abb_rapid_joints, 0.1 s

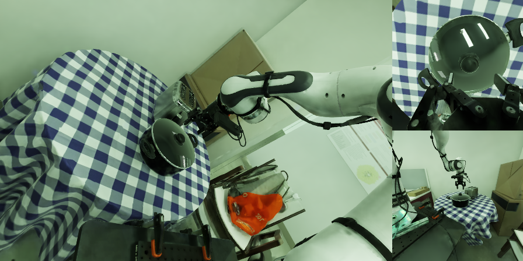R joints -3 23 -2 -124 0 148 -5, 566 -49 212, 0 0 -100, -2 100 0, 81. Camera 3 490 621, 63 -63 -45, -15 -67 73
MoveAbsJ [-3.3,23.2,-1.7,-123.6,-0.4,147.6,-5.3], vmax, fine, tool0;
g_MoveTo 80.8;

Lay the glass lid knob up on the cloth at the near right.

MoveAbsJ [-3.6,26.8,-1.7,-124.1,-0.3,151.7,-5.4], vmax, fine, tool0;
g_MoveTo 80.4;
